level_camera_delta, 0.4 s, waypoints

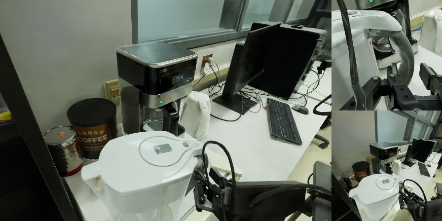R 121 360 278, -30 24 92, 95 20 25, 38. Camera 660, 4 56 83, 100 -7 0

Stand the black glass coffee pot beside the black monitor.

R536470463499502501499
